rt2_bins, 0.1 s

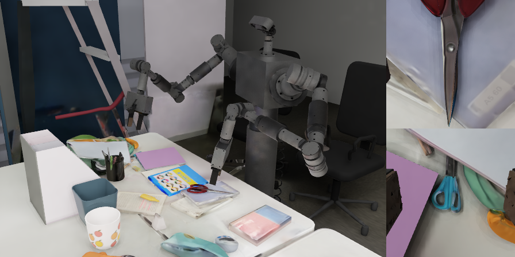R 558 -217 165, 27 13 -95, 45 -89 1, 60. L 338 305 91, 16 -12 -98, -58 -81 0, 77. Camera 934 1675 846, -32 -88 -34, -94 34 0

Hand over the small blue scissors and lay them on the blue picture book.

0 128 128 128 128 128 128 59 131 123 126 129 126 133 0
